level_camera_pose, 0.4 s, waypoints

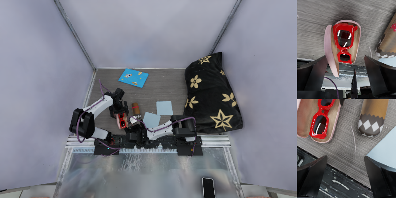R -117 910 265, -40 57 72, 87 0 49, 89. L -229 889 363, 1 100 4, 96 -2 28, 88. Camera 954, -1 87 50, 100 1 0
R471728316460557572587500549089 L443722341501600504596498528088

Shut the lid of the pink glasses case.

R471728316461557572588499548089 L443733340499600500596501529089
